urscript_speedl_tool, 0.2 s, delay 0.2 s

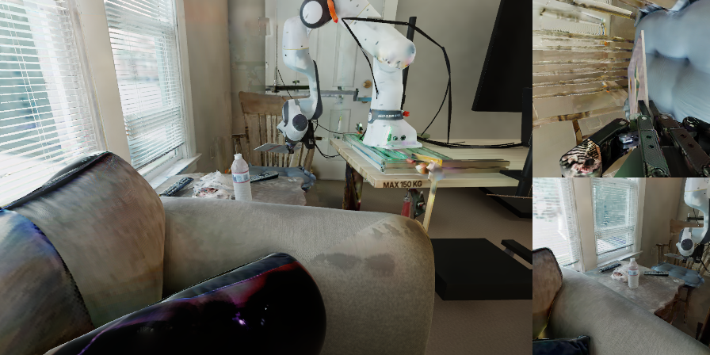R 120 366 1495, -7 51 86, 4 86 -51, 5. Camera 469, 0 34 94, 100 0 0

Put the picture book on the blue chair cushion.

speedl(in_tool([0.002, 0.024, 0.225, 0.00, 0.00, 0.00]), a=5)
rq_move(255)
